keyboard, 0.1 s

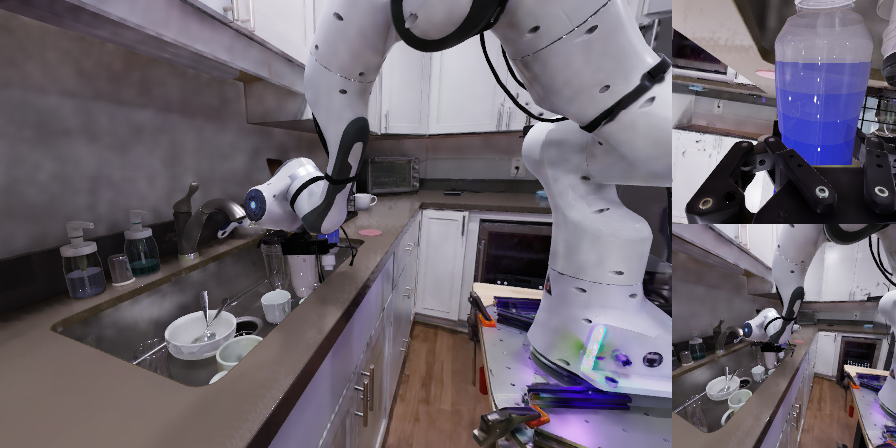R -22 201 862, 43 31 85, -90 15 40, 63. Camera 293, 0 23 97, 100 1 0

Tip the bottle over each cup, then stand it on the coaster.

> d1 f2 w3 x39
